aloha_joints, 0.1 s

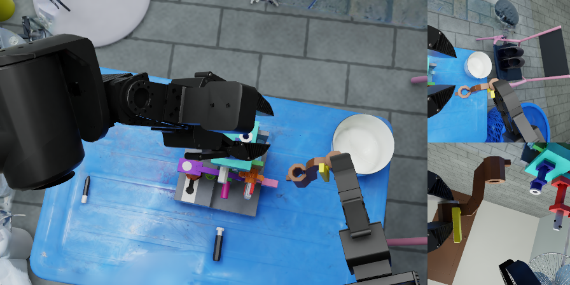R joints -15 -61 102 -137 97 83 20, 307 -176 303, 96 16 -24, 18 31 93, 26. L joints -68 45 -73 -131 45 53 -27, 346 -57 351, 4 -69 -72, -98 11 -15, 37. Camera 172 0 1089, 21 0 -98, 1 -100 0
[-1.182, 0.779, -1.276, -2.282, 0.786, 0.919, -0.467, 0.39, -0.261, -1.069, 1.779, -2.384, 1.692, 1.449, 0.353, 0.28]

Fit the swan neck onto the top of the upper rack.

[-1.190, 0.735, -1.316, -2.216, 0.748, 0.881, -0.491, 0.39, -0.145, -0.833, 1.514, -2.088, 2.232, 1.372, 0.741, 0.00]
